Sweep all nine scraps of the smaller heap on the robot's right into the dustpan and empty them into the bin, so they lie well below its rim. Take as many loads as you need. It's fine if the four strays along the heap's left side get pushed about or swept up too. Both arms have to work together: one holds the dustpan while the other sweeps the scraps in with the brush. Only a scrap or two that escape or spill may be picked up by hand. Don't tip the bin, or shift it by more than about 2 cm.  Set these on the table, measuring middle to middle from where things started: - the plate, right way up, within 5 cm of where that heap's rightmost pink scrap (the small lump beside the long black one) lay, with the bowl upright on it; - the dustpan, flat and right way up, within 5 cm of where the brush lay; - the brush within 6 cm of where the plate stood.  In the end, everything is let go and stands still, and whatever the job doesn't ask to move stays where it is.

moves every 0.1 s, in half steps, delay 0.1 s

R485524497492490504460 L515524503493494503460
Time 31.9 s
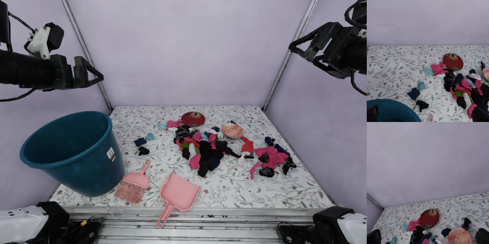C540 R578524346473519594590539518095 L430537340526549583597484480096

R470550494484482509460 L532548507486490503460
R455572492477474513467 L544570506481484507472
R448576487475468519491 L549582506480478508500
R445570482476466522495 L542578499487472513500
R444566479476466522500 L538570494494470513500
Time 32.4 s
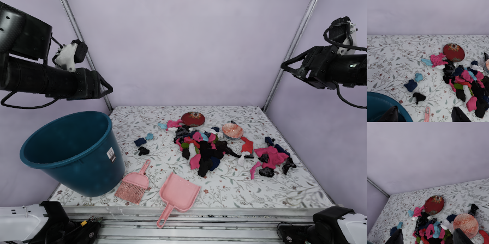C540 R572536346463530588587545522049 L439548340522558578598486483055

R441560480477464523500 L533564491500472514500
R441556480479464524500 L530564491503472514500
R442556483481464525500 L527566492502476516500
R442552483481464525500 L528568495503478514500
R442548483482464527500 L525570495501482513500
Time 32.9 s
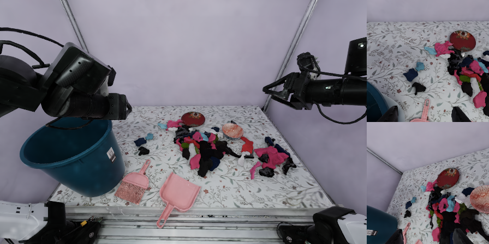C540 R563553343444541572577559526049 L450562336510563577599496490055

R441548484482464527500 L524572497499484512500
R440552486481464525500 L524572500499488509500
R437556489481464525500 L528572502497490508500
R437556489479464524500 L526576501496494507500
R438556488481464525500 L526576501496496507500
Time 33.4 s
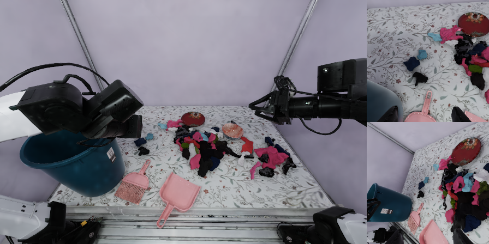C540 R555567340428544554564572527049 L455579334501569573600505494055

R438554488481464525500 L522580500491498506500
R436554484479462527500 L522582500489498505500
R435554483479460527500 L519586496485500504500
R434554480479460527500 L517590492483500503500
R435554478479460527500 L512590489482500502500
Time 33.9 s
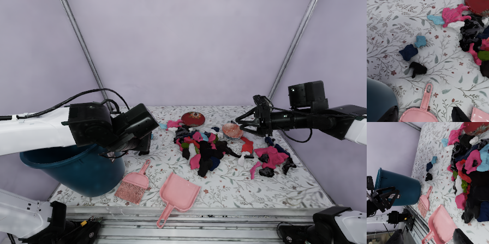C540 R546582340415542533550583523049 L458595334495574567599512494055

R435552478479460527500 L509590487480500501500
R438546478482462527500 L504586486480500501500
R445538478485464526500 L502576487483498500500
R454528479489468524500 L501564488486498500500
R466508482495476518500 L500540493491496499500
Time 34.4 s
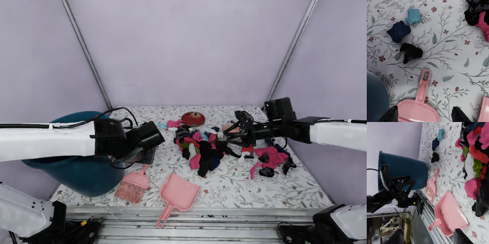C540 R537596338407536511537591516049 L458612331494582557598514490055

R477494484498482513500 L497532493493496500500
R484486484502486511500 L496528495493496500500
R487486484502488508500 L492532494492496502500
R488490485500490507500 L492532494492496502500
R488492485498490506500 L491528496493496503500
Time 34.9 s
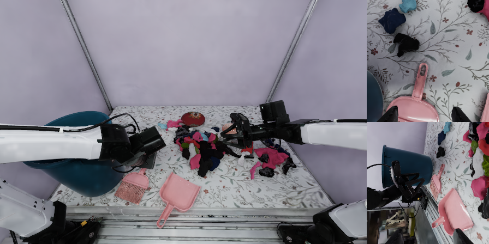C540 R535597337405531506532593517049 L458617329494585553598514489055

R492494487499492504500 L492526494494496501500
R494498491498494503500 L492524494494496501500
L491526496494496501500
L492518497
L493514500
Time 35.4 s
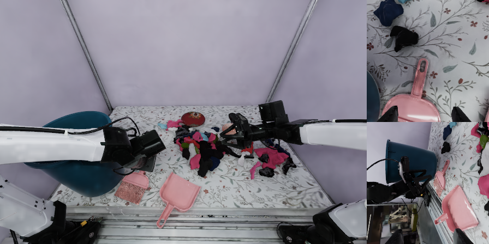C540 R534596336404529502529594518049 L458621328494586550598514489055

L496508499
L494508501
L493508500
L493508500
L493506500
L496504499
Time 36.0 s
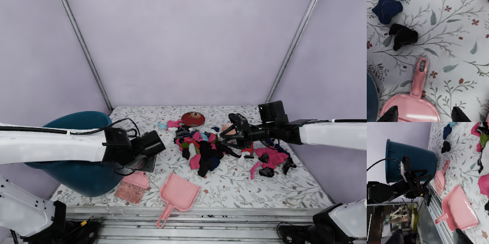C540 R534596336404529501528594518049 L458622328493587550599513490055

L496502499
hold
hold
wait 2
L484524506
L471550512
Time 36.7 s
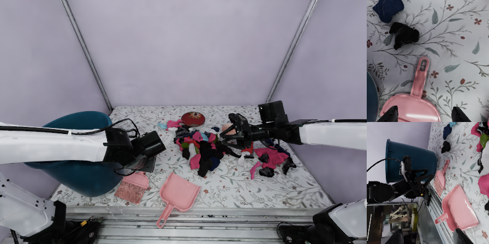C540 R534596336404529501528594518049 L457623328493587549599514491055

L463570516
L474564521
L495542521506508494500
L509534523504510493500
L513530521504510493500
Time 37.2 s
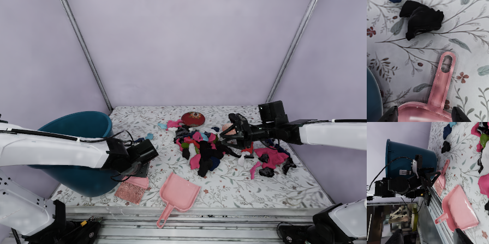C540 R534596336404529501528594518049 L448635329488587547598517494055

L511530519504510493500
L510522514503508495500
L517516511503508495500
L521512512503508495500
L518516509502508497500
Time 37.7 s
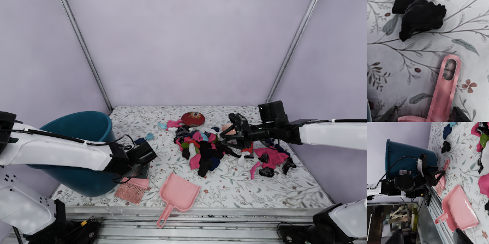C540 R534596336404529501528594518049 L447641331489587548599516494055

L514512507502508497500
L513510506502508497500
L513514506501506498500
L511518505500506500500
L508520503499506502500
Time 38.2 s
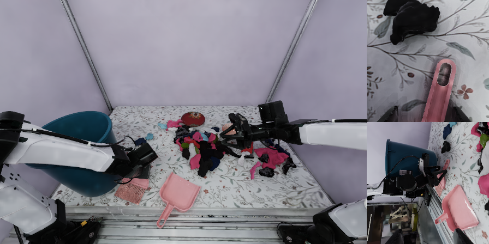C540 R534596336404529501528594518049 L449642332491586550599514493054

L504518498496506502500
L501518496495506504500
L498518492494506506460
L498518492494506506460
L495516489494506506461
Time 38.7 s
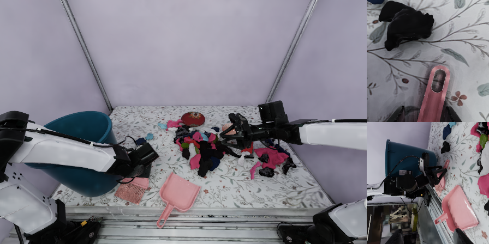C540 R534596336404529502529594518049 L450643334493585552599512494031

L493514488492506504479
L493514488492506504479
L493514488494504506479
L492514490494504506490
L492514490494504506490
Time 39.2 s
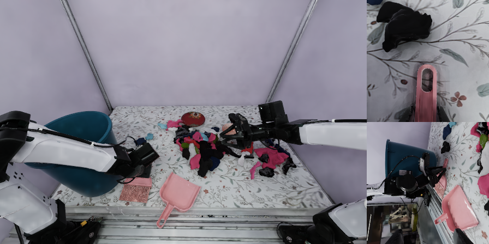C540 R534596336404529502529594518049 L450643334493585552599513493022

L492514490494504506490
L492514490494504506490
L492514490494504506490
L492514490494504506490
L492514490492504504490
L493514488492504504490
L492514490494504506490
L492514490494504506490
L492512490494502506490
L492514490494504506490
L492514490494502506490
L498486489493502503490
L502458489492502504490
L511432491495504504490
L519406493
L539390502506512494490
L560380507513518487490
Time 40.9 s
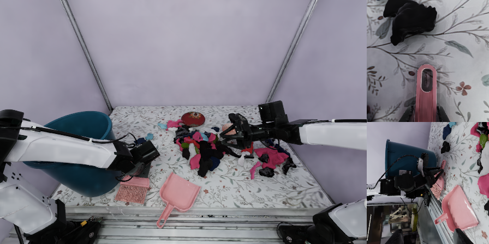C540 R534596336404529501529594518049 L449639332488588546598518491022

L579392507517528485490
L589402507520536485490
L598412508521542483490
L606414511523544480490
L617410516526546476490
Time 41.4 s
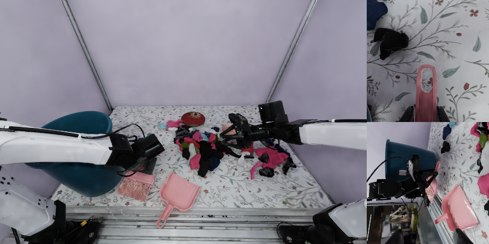C540 R534596336404529501529594518049 L459629331498587550595517475022

L628406518529548471490
L632404519530550470490
L633406517530550470490
L633406517529550471490
L636404517529550471490
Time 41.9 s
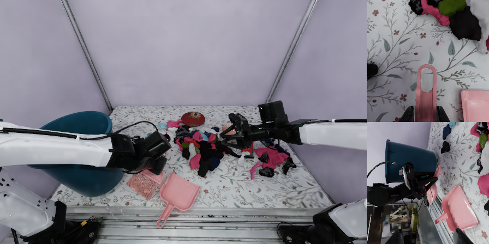C540 R534596336404529501529594518049 L474623331518582554586514451022

R476508500 L637406515529550471490
R452518499 L635406511529552471490
R431526499 L636404509528552468490
R423532504 L636400509528552468490
R450524510504506501500 L611406507525538471490
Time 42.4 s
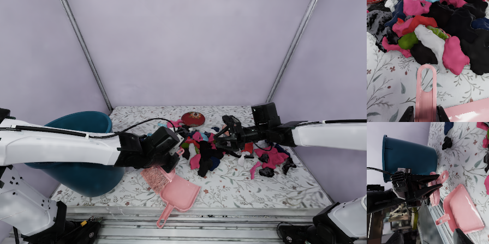C540 R526599334405530498529594517049 L491619332537577552570514430022

R452520514506508502500 L585412506521526473490
R457518514506508502500 L560420504517516475490
R456518512505506503500 L548424503514510476490
R457518510503506502500 L544426506514506476490
R464508514505506503500 L543426507514506476490
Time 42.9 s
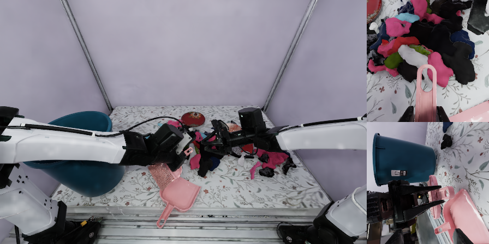C540 R517604333405531498530594516049 L498616332546574550561515422022

R466502515507506504500 L539430507513504477490
R473496515508504506500 L528444505509502482490
R476492518508504506500 L513462502505500489490
R478486519510504507500 L503476499503500495490
R476486518510504507500 L497486501
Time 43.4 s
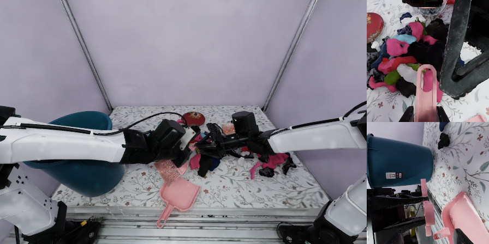C540 R512607333405532499531594514049 L503609333553567552561513422022

R474488514510502507500 L497492501
R474490514509502504500
R477488516509502504500 L497502501
R484484516508504506500 L497502501
R490484515508504506500 L497504501
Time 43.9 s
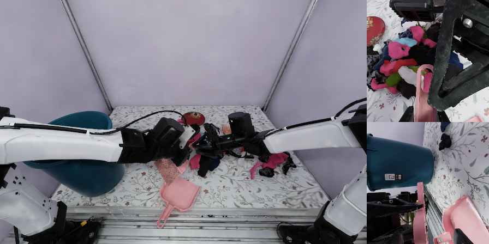C540 R509608333405532499531594515049 L503607333554565553561513422022

R493486514508502506500 L497504501
R492488512508502506500 L496504499
R492488512507502504500 L497504501
R493488510507502504500 L497504501
R496490507505500503500 L497504501
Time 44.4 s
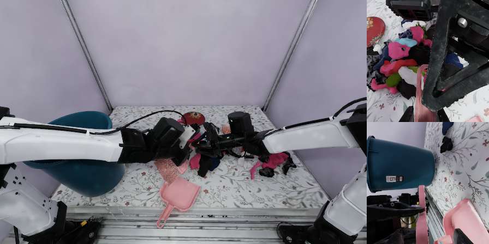C540 R508607335405531501530594516049 L503607333554565553561513422021

R497492505 L496504499
L497504501
L497504501
hold
hold
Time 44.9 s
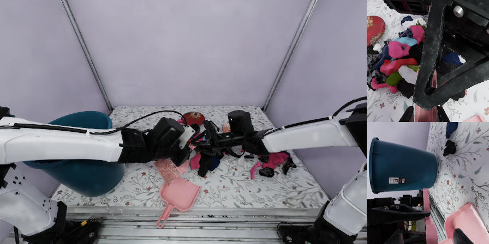C540 R507606336404529502529594518049 L503607333554566553561513422021

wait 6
R501502498498500499460
R501502498498500499460
R501502498498500499466
R499498497500500500491
R499498497502500501492
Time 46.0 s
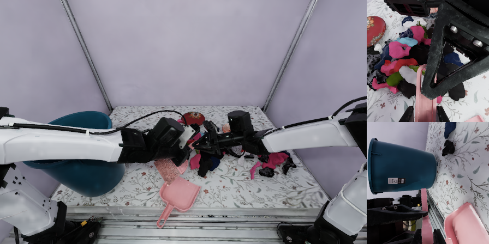C540 R507606336405530502530594517008 L503607333554566553561513422021

R499498497502500501493
R499498497502500501493
L500502500500500500534
L500502500500500500534
L500502500500500500531
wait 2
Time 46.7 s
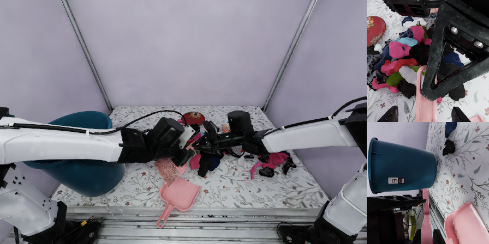C540 R507606335404530502529594517008 L503607333554566553561513422054

hold
hold
L486486486
L471470471
L456462451497498501500
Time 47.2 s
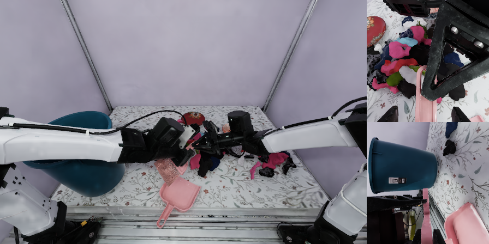C540 R507606335404529502529594518008 L503607333554565553561513422054

L446460437496494499500
R529494510 L449488429492486502500
R555490518 L449520425485478504500
R579482529502502497493 L454548426481470507500
R592472535505504496493 L451558429481466507500
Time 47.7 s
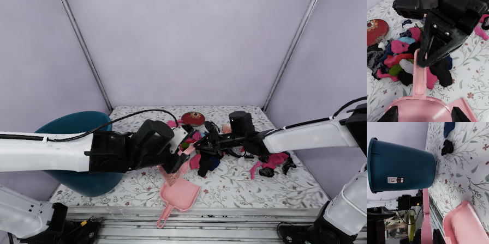C540 R510607337405530503530594517008 L497599320555564554562512423054

R586466534511508488493 L449554432482462505500
R577466532514512483493 L447548435483460500500
R575466531518516476493 L449542437484458499500
R579460541522522471493 L448542438486458500500
R584460540523524465493 L446542440484458502500
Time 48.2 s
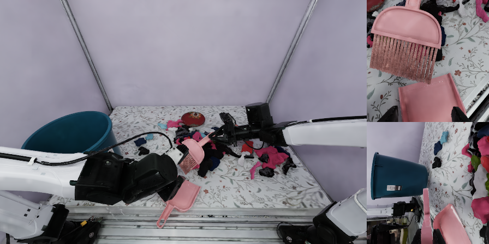C540 R526601344408535514538590522008 L493607305546570555572506431054

R593462538523526462493 L444546440486458503500
R596468526520524460493 L443550442487456506500
R600472516516524458493 L443554442488456507500
R602474506513522456493 L451546465492464509500
R602474499513520456493 L463530490496472507500
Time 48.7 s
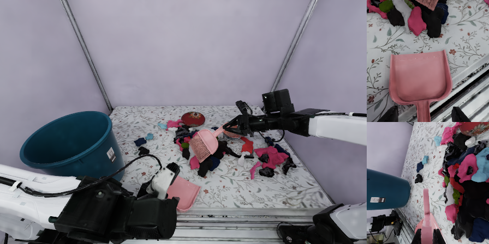C540 R541593349419549534558577527008 L487613290538574555583499444054

R604476488511518455493 L474512509499478504500
R604478478510516453493 L482506512502484504500
R602480470507514454493 L484504513504488505500
R601480464504512455493 L487504513506490506500
R599482456501512455493 L489504512506492506500
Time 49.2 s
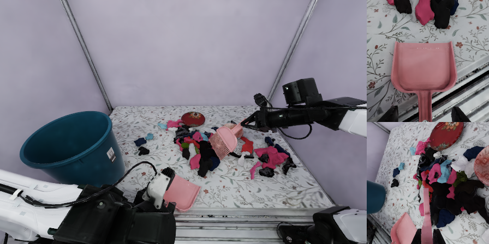C540 R557588347437562547577558527008 L485615289533576556587498450054

R598482450498510456493 L493502507504496505500
R594484443498508456493 L497500505
R593484437496508456493
R589488432495506458493
R587488428492506458493
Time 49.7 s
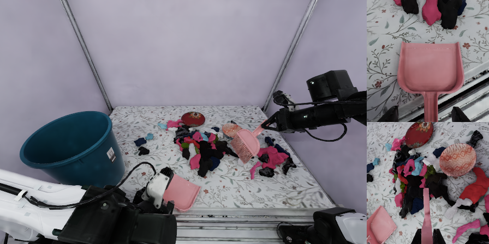C540 R573583339456573553590537524008 L483616290530575559588502453054

R585490424492504458493
R581490419489504459493
R573492419490502462493
R565494425487502465493
R555496433486502471493
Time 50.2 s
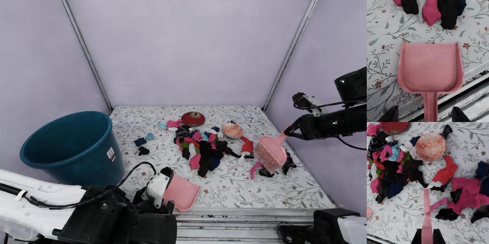C540 R586580327474580554596517521008 L483616290530575559588502453054

R540500452487502479493
R533500457488502482493
R528498461490502486493
R527496463490502486493
R525492466492502487493
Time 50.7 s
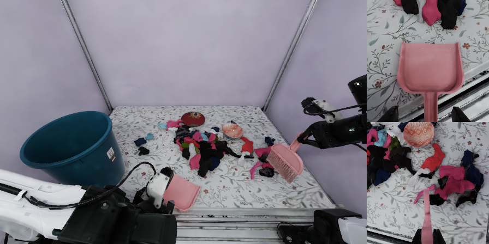C540 R591580320483584551598507521008 L483616290530575559588502453054

R523492470493502488493
R522494471492502490493
R522494471492502490493
R523492472492504490493
R517492478494502491493
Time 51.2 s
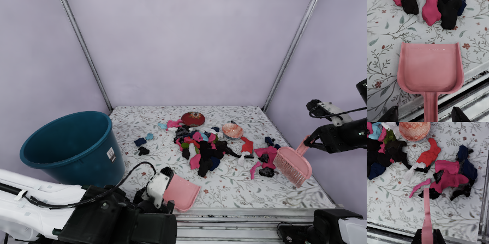C540 R594580317487586550598503521008 L483616290530575559588502453054

R514494483494502494493
R512496486495502497493
R511496488495502497493
R509496489495504497493
R508496488495504497493
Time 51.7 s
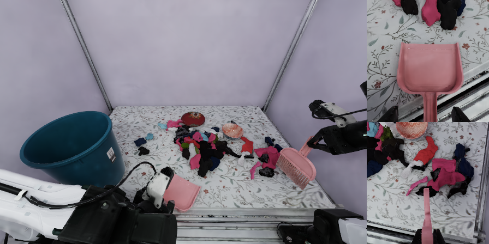C540 R595580315488586550598501521008 L484616290530575559588502453054

R507496490494502498493
R506498494
hold
hold
hold
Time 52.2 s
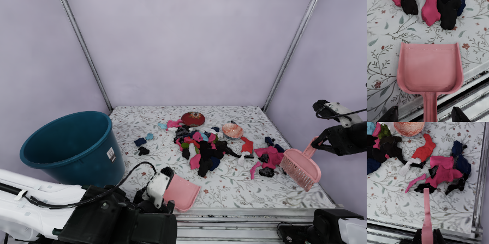C540 R596578314490587549598500520008 L484616290530575559588502453054

hold
hold
hold
hold
hold
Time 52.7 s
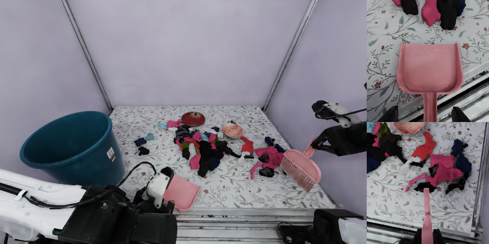C540 R596579314490587548598500520008 L484616290530575559588502453054

hold
hold
hold
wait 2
L498528499
L498556499
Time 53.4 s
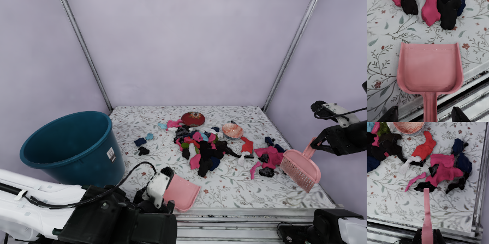C540 R596579314490588547598500520008 L484616290530575559588501453054

L497584501
L492598502
L496584499
L500568500
L504554501
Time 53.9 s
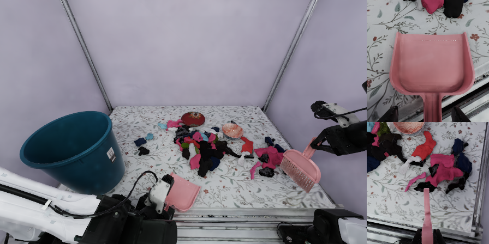C540 R596579314490588547598500520008 L483627290530575558588502453054

L502554501
L496550502
L493546503
L492540502
L492540502
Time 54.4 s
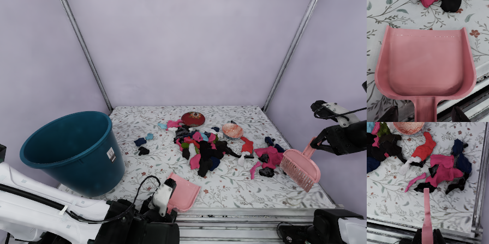C540 R596579314490588547598500520008 L485633290532575558588499453054

L489542502501498506500
L488542504500498507500
L486540503500498507500
L486534503501498506500
L483528503501498506500
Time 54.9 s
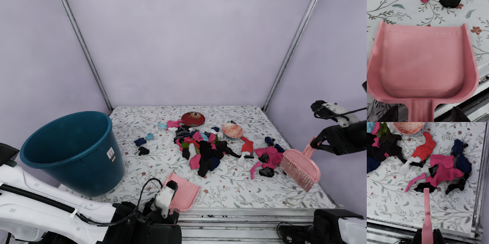C540 R596579314490588547598500520008 L486636290532575558588498453054

L482526502500498507500
L482524502500498507500
L482524502500498507500
L482524502500498507500
L482522502500498507500
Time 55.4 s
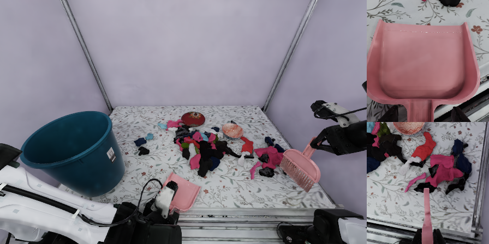C540 R596579314490588547598500520008 L486637290532575558588499453054

L487514501
L494506501
hold
hold
L500500500501500498460
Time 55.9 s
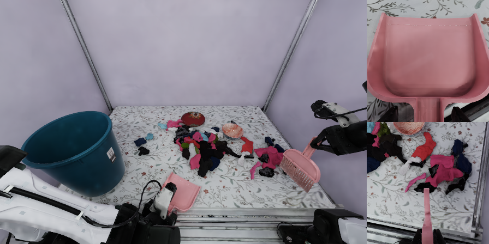C540 R596579314490588547598500520008 L484639290530576558588502453054

L500500500501500498460
L500500500500500500460
L500498500500500500475
L500498500500500500475
L500498500500500500475
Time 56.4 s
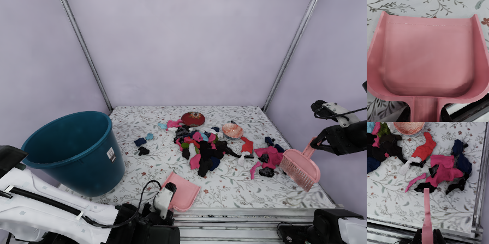C540 R596579314490588547598500520008 L484639290530575558588501453026

R508504527506510494493 L502472501
R518506553511518488493 L503444499
R525512577514526483493 L512418501500502500490
R532520592513532480493 L525394502499504497490
R536528597513536477493 L554398505499512494490
R538532598515538474493 L568416510498518499490
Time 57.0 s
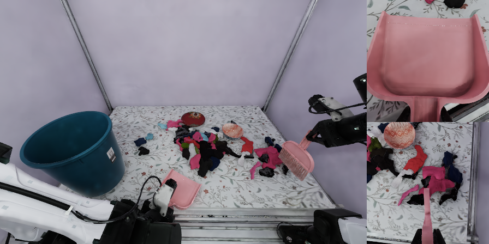C540 R598579323498584554599494512008 L486632290530576558588501453026

R523544581515534471493 L579444512499526504490
R511552563517528468493 L586460512500532507490
R497562541512522467493 L593474509500536507490
R494566527510520468493 L596478507500538507490
R500556517508518474493 L606470506499538502490
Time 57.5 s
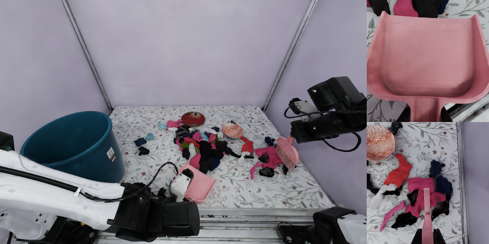C540 R597589334516581557598479502008 L498625294534578553583502444026

R508548513508516481493 L614462506499538497490
R518538509507516486493 L615460508498538496490
R517538507507514490493 L613462508498538496490
R514544500502510489493 L612462505498538496490
R513552494498508492493 L609464506499538497490
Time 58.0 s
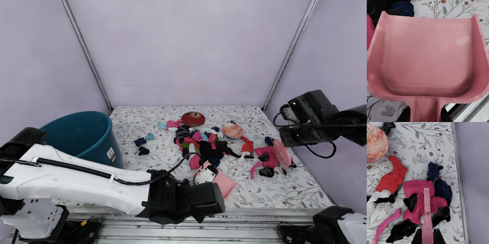C540 R596596337524577560596473497008 L516623296541580545572502431026

R512552489496506492493 L606466504498538499490
R512562486493506493493 L602468506499538502490
R511546488493506493493 L594490508498536503490
R510542485491506492493 L584510508496534507490
R508522491494506494493 L560534504494526508490
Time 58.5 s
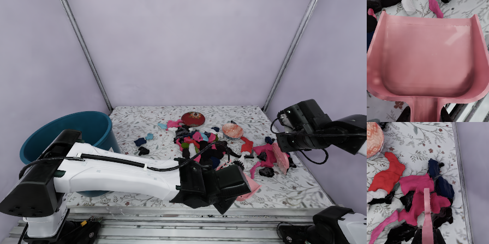C540 R596602337525576559596471496008 L534621299547581536560501420026

R507516493497504493493 L540542501494520508490
R507516493497504493493 L527534496494514506490
R507516493497504493493 L522518496497512501490
R506514494497504493493 L528502497498510496490
R507508497499504494493 L527494499500508493490
